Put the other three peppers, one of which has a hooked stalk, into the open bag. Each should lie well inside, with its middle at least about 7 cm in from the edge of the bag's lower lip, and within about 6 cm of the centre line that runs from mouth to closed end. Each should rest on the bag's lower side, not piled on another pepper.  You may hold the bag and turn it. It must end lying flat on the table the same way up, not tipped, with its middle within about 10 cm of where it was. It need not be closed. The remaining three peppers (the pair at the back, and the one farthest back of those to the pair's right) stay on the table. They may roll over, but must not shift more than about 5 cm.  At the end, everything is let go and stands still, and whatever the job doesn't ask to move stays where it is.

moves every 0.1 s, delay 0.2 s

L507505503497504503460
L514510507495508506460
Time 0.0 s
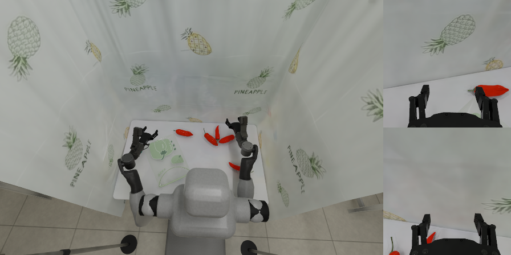C559 R572755420487527596599500513072e581781290 L437755398530525592595497469073e433780272

L520513510493512509460
L523516511491513510460
L523516511491514511470
L523516511491514510486
L522516510491514511500
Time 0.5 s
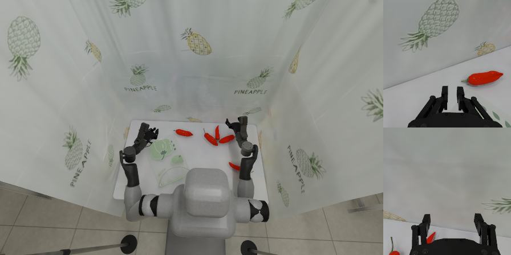C559 R572755420487527596599500513072e581781290 L447762402543542580587506451000e421774280

L523516509492514511500
L522516507491513511500
L522516506491513511500
L522515505491513511500
L523515503491513511500
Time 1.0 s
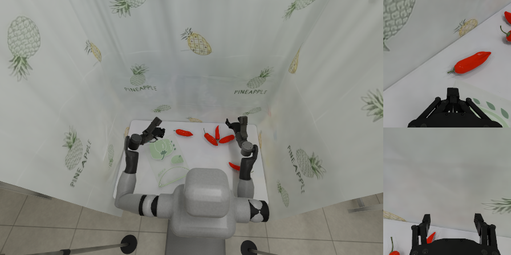C559 R572755420487527596599500513072e581781290 L458771405550562560571511430000e410763295

L523514501491512512500
L522514500491512512500
L523514499491512512500
L524514498491511512500e502470535
L527513495491511513500e505469535
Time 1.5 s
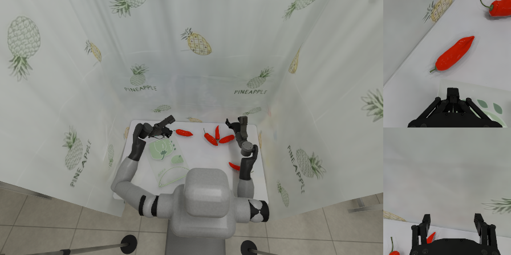C559 R572755420487527596599500513072e581781290 L469780405546580537552510415000e408751311

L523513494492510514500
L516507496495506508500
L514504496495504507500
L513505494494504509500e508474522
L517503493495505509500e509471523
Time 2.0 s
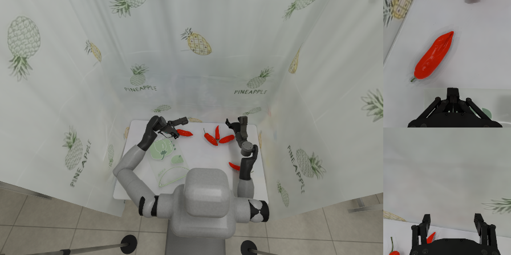C559 R572755420487527596599500513072e581781290 L479786402535592520538506408000e411740325

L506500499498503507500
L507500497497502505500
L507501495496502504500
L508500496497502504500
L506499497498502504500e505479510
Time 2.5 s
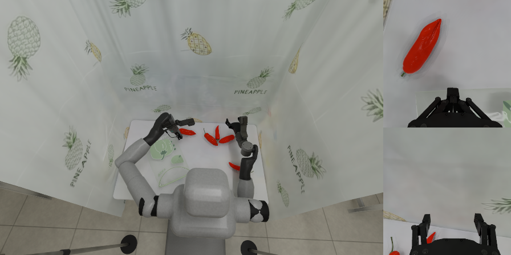C559 R572755420487527596599500513072e581781290 L485787399526596511532502405000e415731333

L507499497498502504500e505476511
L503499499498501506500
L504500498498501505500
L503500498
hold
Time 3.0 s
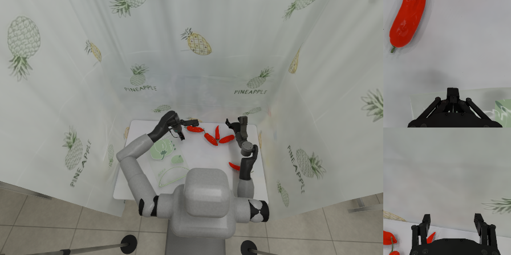C559 R572755420487527596599500513072e581781290 L488787397519598506529500404000e418725337

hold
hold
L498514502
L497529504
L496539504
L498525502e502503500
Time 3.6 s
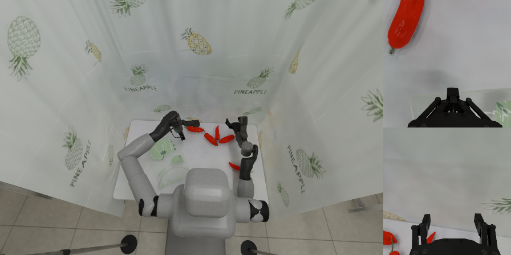C559 R572755420487527596599500513072e581781290 L487792398518598506529501404000e420725337

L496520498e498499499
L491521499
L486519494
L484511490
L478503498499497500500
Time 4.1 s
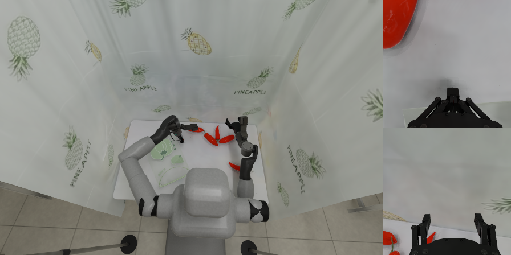C559 R572755420487527596599500513072e581781290 L484803397518598506529500404000e418729336

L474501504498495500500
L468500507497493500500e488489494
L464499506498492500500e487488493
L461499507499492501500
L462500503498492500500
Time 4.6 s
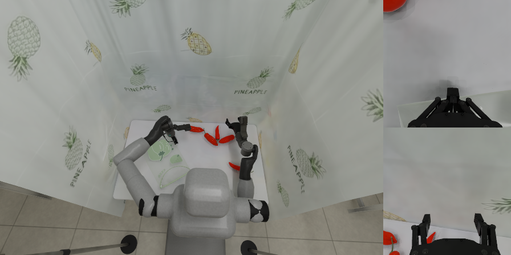C559 R572755420487527596599500513072e581781290 L471804398518598504538497407000e413727332

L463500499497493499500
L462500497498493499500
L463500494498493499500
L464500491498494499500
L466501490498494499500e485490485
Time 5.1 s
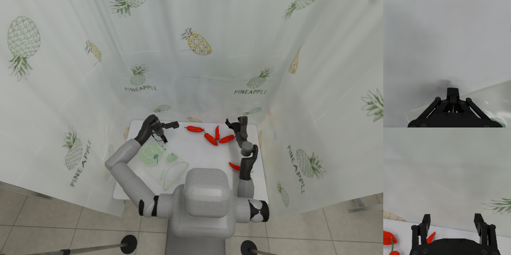C559 R572755420487527596599500513072e581781290 L452804398518598503549494413000e405724326

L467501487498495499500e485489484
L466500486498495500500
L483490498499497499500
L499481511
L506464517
